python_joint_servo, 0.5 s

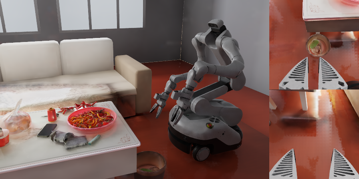R joints -67 0 -1 -102 -1 -54 0, 435 -228 -185, 51 0 -86, 2 -100 2, 119. L joints 11 59 28 -84 -83 78 19, 592 414 88, 38 -3 -93, -8 -100 0, 35. Base. Camera 1340 1658 836, -33 -88 -34, -94 35 0
right.servo_j([-1.172, -0.008, -0.015, -1.777, -0.016, -0.937, 0.003])
right.gripper.move(0.119)
left.servo_j([0.187, 1.034, 0.497, -1.459, -1.443, 1.366, 0.331])
left.gripper.move(0.035)
base.move(0.000, 0.000, 0.000)

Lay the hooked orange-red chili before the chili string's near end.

left.gripper.move(0.036)
base.move(0.022, -0.014, 0.000)
